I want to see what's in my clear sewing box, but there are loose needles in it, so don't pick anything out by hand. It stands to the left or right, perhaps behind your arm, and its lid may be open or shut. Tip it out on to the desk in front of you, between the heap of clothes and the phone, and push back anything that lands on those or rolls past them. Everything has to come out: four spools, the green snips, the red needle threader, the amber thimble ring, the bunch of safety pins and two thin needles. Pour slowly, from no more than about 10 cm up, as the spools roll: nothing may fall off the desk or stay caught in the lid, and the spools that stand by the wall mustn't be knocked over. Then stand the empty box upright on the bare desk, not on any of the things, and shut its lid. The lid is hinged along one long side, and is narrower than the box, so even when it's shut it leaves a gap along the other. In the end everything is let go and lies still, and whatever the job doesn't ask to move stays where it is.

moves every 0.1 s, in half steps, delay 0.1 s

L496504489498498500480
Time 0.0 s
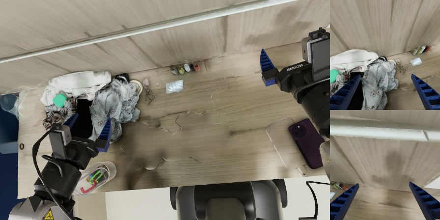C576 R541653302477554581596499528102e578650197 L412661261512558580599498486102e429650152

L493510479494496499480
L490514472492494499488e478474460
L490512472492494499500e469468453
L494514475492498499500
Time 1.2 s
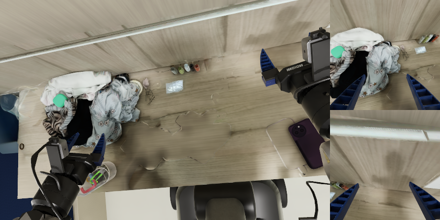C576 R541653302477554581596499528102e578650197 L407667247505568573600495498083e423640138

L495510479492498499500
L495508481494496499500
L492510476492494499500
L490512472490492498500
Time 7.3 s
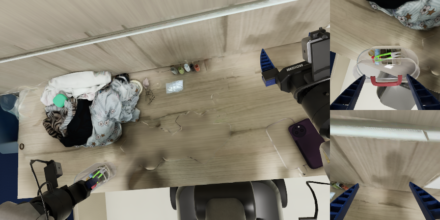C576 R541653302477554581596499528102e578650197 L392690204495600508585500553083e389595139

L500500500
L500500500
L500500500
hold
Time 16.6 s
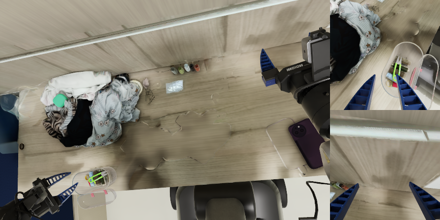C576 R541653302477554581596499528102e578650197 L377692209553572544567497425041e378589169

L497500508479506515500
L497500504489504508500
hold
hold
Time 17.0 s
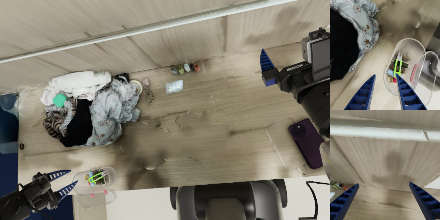C576 R541653302477554581596499528102e578650197 L377692211548581534565493424041e378582172

hold
hold
L504512501
L510522502500498500500
L512528504500496498500
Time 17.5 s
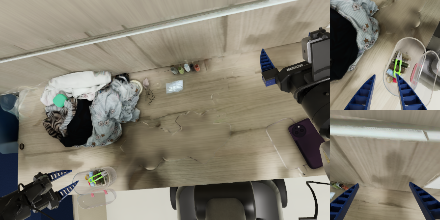C576 R541653302477554581596499528102e578650197 L377694211548581534565493424041e378583172

L510520504
L509518506
L511520510
L517524511e500512514
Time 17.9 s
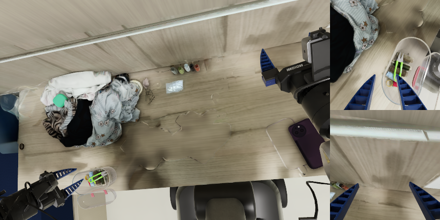C576 R541653302477554581596499528102e578650197 L379698211548581535566493425041e378587172

L515522510502500500490e499510516
L515520510500500500490
L509512507500500500464
L505504505500500500468
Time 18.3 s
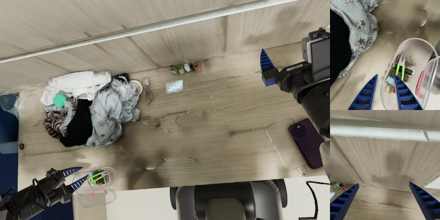C576 R541653302477554581596499528102e578650197 L382702213548581535566493425026e378589174

L500500500500500500482
hold
hold
hold
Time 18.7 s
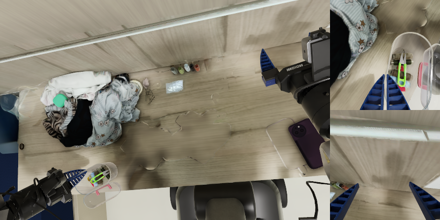C576 R541653302477554581596499528102e578650197 L382703213548581535566493425004e378589174

L502486500
L502474500500498502497
L507460505498492510497
L515452508499488516497
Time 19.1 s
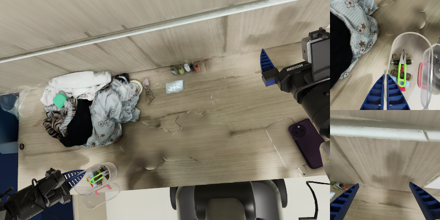C576 R541653302477554581596499528102e578650197 L382699214546581535567494426004e378584174

L523462508498488516497
L523480506496488515497
L527484510496488515497
L519488507496490512497
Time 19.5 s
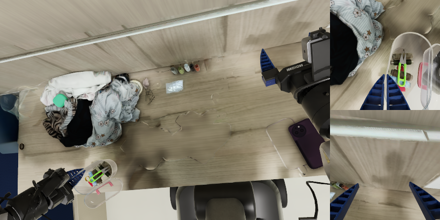C576 R541653302477554581596499528102e578650197 L386693216532587538573502432004e380570175

L521490507494490511497
L521492509494488515497
L528488513494488513497
L527490510494488511497
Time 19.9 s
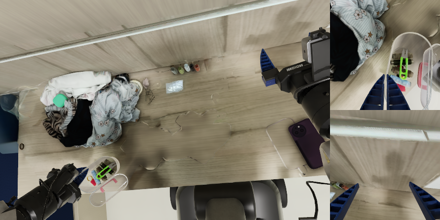C576 R541653302477554581596499528102e578650197 L390692217520591536578507438004e382564176

L526490514494490511497
L530490517494488509497
L529488523498488514497
L528488525498490516497e496512489
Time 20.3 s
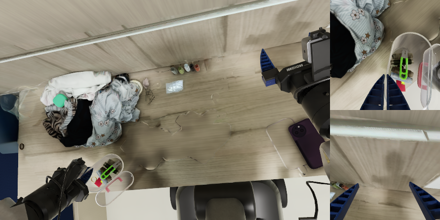C576 R541653302477554581596499528102e578650197 L395691218511595531582508444004e383563171

L526488526498494510497
L524494514495494507497
L524496512493492507498
L532492515493492507498
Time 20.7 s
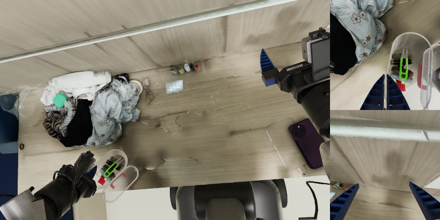C576 R541653302477554581596499528102e578650197 L399689220502596527585513449004e382566171

L530492515493492507498
L528494515493494507497
L528494515493492505498
L530494513491492505497
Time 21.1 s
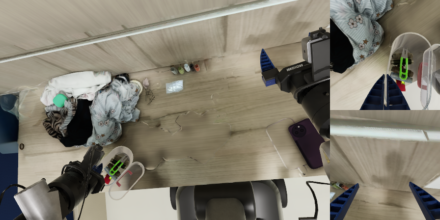C576 R541653302477554581596499528102e578650197 L404688222495598521587515454004e380569176

L530494513491492505497
L532494515491492505498
L530494515491492505497
L520496511495496503498
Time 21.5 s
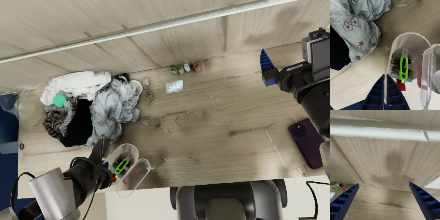C576 R541653302477554581596499528102e578650197 L410688224490599513590515459004e380574184

L519496509496496501497
L523496508491492503498
L530496513491492503497
L530496515491492503498e504536539
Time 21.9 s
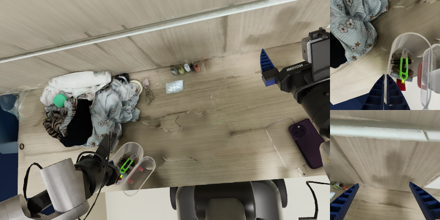C576 R541653302477554581596499528102e578650197 L414687225488599507592514463004e380578192

L528496513491492503498e506536537
L521498507494492501498
L521498505494494501498
L525498510492492501498
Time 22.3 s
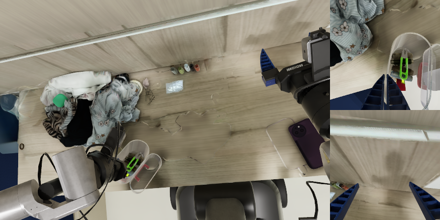C576 R541653302477554581596499528102e578650197 L419687226486599500593514467004e382584199

L531498511490492500497
L529496511492490501497
L529496511492490501497
L523496510492492501497
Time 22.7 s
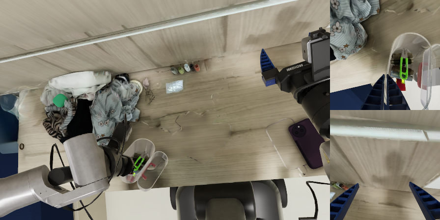C576 R541653302477554581596499528102e578650197 L425686227486599492595512473004e384588206

L525496510492494499498
L527498508492492499497
L529498509492490499497e521498536
L529496509492490499498e523492536
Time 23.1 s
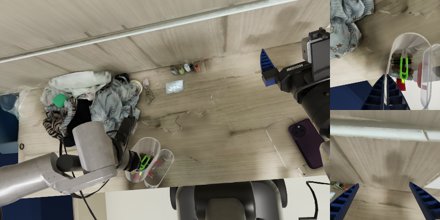C576 R541653302477554581596499528102e578650197 L430686229487598485597509478004e388590212

L527496508492492499498
L525498506492492499498
L526500504492492499497
L527498506492492497498e522492528
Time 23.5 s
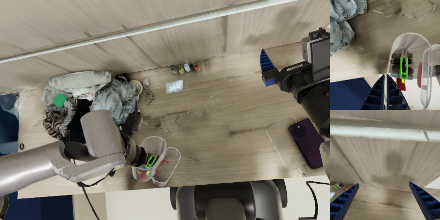C576 R541653302477554581596499528102e578650197 L436686229489597479598507483004e392590218

L529498507492490497498e522486528
L527498508492490497498
L530498505490490496498
L526498504492492497498
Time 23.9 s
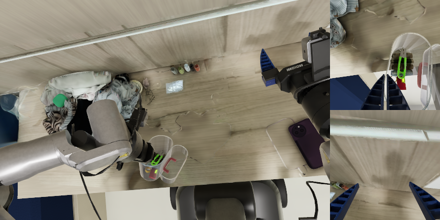C576 R541653302477554581596499528102e578650197 L442686230493596472599504490004e396589223

L525498506494492497498e519488521
L528500504493490495498e521484522
L527500506493490495498
L528500504492490497497
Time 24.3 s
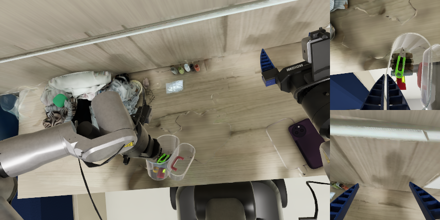C576 R541653302477554581596499528102e578650197 L447686231499594467600500496004e399589227

L530500503493490495498
L524498502495492495498
L524500502495492495498e516490515
L530502501493490493498e518488515
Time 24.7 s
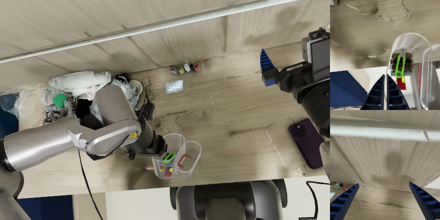C576 R541653302477554581596499528102e578650197 L453686231504593463600497503004e402590229

L528500504493490495498
L528500502493490495498
L530500501493490493498
L524502500495492493498
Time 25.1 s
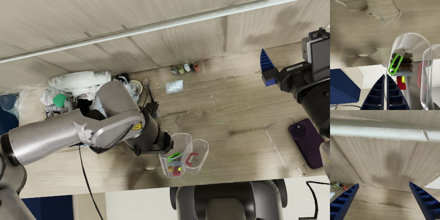C576 R541653302477554581596499528102e578650197 L459686232511590459599493510004e404589231

L524502500497490493498
L528502500495488493498e507498505
L533502499493488491498e509498507
L528502500495490493498
